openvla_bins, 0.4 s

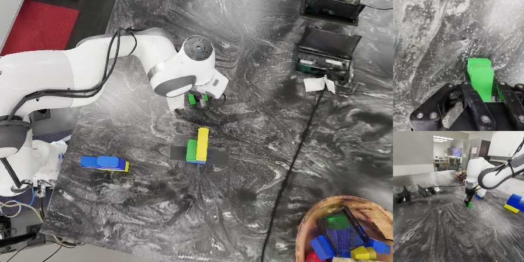R 4 -119 997, 0 23 97, -25 -94 22, 31. Camera 961, 0 -23 -97

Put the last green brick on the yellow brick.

127 132 56 128 114 65 38
